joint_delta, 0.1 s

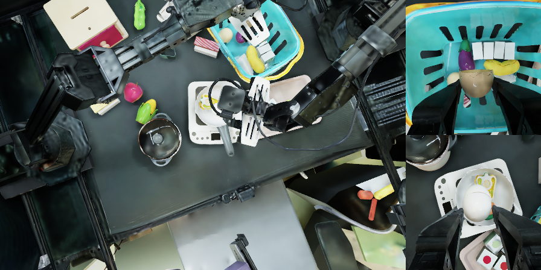R joints 25 8 15 -40 55 81, -93 -29 147, 35 48 -81, 82 -57 1, 35. L joints 8 47 -51 2 73 -5, 95 -153 144, 9 -35 -93, -98 -21 -1, 37. Camera -175 61 859, 7 -1 -100, -36 -93 -1

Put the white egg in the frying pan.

R500499501499500501465 L499554473495513499463
